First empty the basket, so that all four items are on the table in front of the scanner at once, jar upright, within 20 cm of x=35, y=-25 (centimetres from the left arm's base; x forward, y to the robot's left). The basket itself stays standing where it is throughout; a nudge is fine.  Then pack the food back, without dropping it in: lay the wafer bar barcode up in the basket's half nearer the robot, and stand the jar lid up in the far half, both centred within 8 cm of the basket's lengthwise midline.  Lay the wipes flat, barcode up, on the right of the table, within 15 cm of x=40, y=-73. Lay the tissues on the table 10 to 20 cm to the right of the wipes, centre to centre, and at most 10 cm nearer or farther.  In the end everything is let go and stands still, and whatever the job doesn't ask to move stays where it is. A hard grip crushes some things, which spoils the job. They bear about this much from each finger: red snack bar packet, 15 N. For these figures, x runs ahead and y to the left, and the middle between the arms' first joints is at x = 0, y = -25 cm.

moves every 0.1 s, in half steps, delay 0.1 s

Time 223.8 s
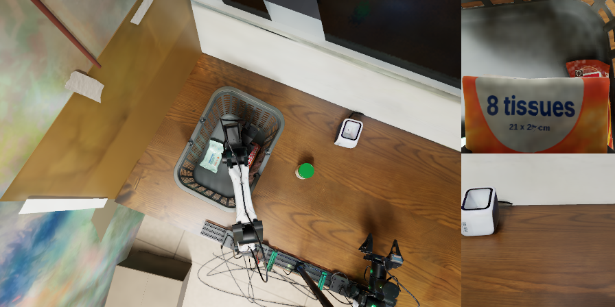C583 R650801206526509596596504474097 L515798300520591535583503444050

L538322471526492506490
L526362479525494507490
L534384471520492507490
L543400456513490505490
L556408451511490506490
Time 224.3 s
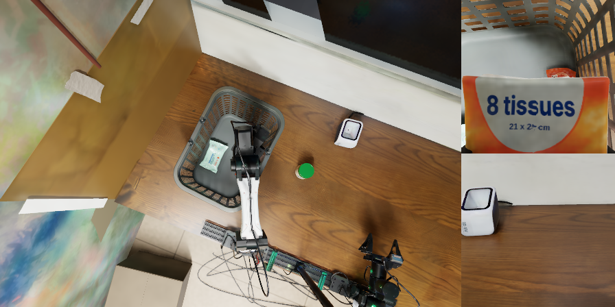C583 R650801206526509596596504474097 L523778294518590540583508444050

L554408452516490507490
L551424451513488505490
L550440449511488506490
L553456450509488505490
L552466448509488505490
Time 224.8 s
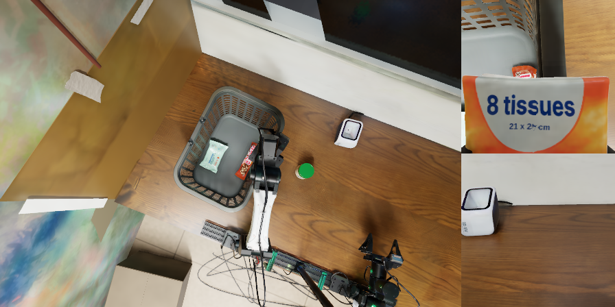C583 R650801206526509596596504474097 L538769285517590541582510444049

L551482445504488505490
L547496446500488504490
L547504450500488504490
L545508451500488504490
L546508453502488504490
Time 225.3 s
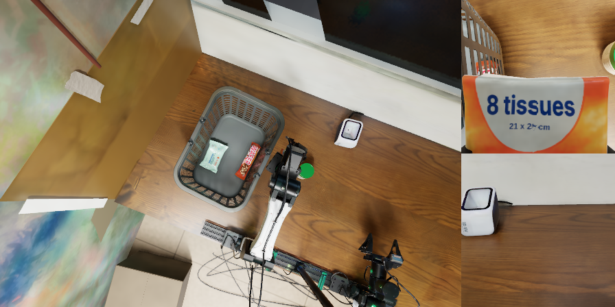C583 R650801206526509596596504474097 L552773275515592536582509444049

L544506456505488502490
L544508460507488501490
L543510458507488501490
L542512461507488501490
L543514463507488501490
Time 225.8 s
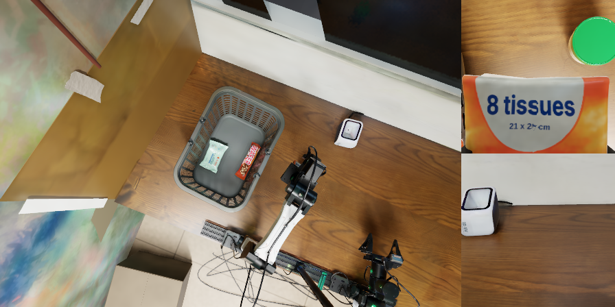C583 R650801206526509596596504474097 L564780265513594533582508444049

L541516464509488501490
L541516464511490500490
L539518464511490500490
L538516467510490498490
L539518469510488498490
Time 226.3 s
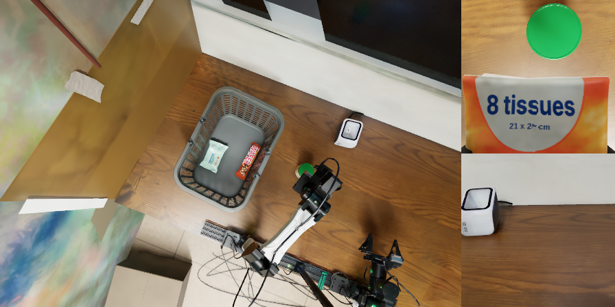C583 R650801206526509596596504474097 L576790257512594531582509444049

L539520469510490498490
L542524470510490498490
L540530471508490499490
L541536472509490501490
L541542472509490501490
